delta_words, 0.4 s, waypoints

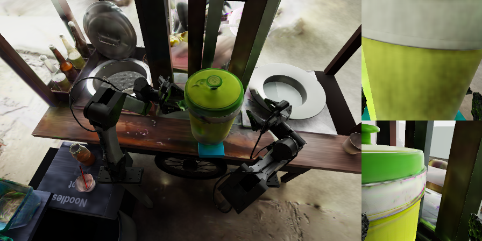R 280 563 427, -55 -9 83, 84 -8 54, 90. L -12 640 527, 96 -4 -29, -29 -7 -95, 94. Camera 855, -2 83 55, 100 3 0

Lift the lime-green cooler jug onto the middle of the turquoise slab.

R right 22 up 18 near 1 tipaway 3 cw 8 tipleft 2 L left 10 up 6 away 3 tipaway 1 ccw 4 tipright 2
